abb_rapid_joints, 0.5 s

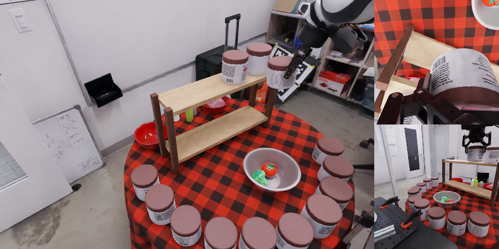R joints -70 11 48 -123 2 144 -35, 581 -209 364, 29 6 -96, -19 98 1, 87. Camera 294 493 720, 59 -50 -63, -68 -73 -5
MoveAbsJ [-69.7,10.6,48.1,-122.6,1.8,144.0,-35.4], vmax, fine, tool0;
g_MoveTo 87.2;

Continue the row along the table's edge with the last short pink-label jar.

MoveAbsJ [-72.6,19.8,45.3,-120.5,2.3,146.6,-56.9], vmax, fine, tool0;
g_MoveTo 46.5;
